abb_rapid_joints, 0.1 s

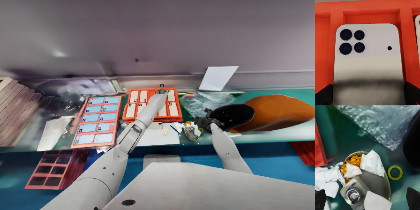R joints 21 -24 4 122 -70 -54 -59, 411 -297 240, 46 -12 -88, -26 -96 0, 89. L joints 29 4 -36 -58 49 40 -36, 733 18 160, 56 0 -83, -2 -100 -1, 79. Torso joints -121. Base. Head 0 60. Camera 161 58 928, 51 0 -86, 0 -100 0
T_ROB_R: MoveAbsJ [20.9,-23.7,3.6,121.7,-70.5,-54.4,-59.4], vmax, fine, tool0;
T_ROB_R: g_MoveTo 89.2;
T_ROB_L: MoveAbsJ [29.5,3.9,-35.9,-58.3,48.9,40.5,-36.2], vmax, fine, tool0;
T_ROB_L: g_MoveTo 78.7;
Set_torso [-121.5];
Set_base [0.0,0.0,0.0];
Set_head [0.0,59.9];

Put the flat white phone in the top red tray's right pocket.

T_ROB_L: MoveAbsJ [30.9,3.6,-37.3,-56.6,50.8,39.5,-36.7], vmax, fine, tool0;
T_ROB_L: g_MoveTo 62.9;
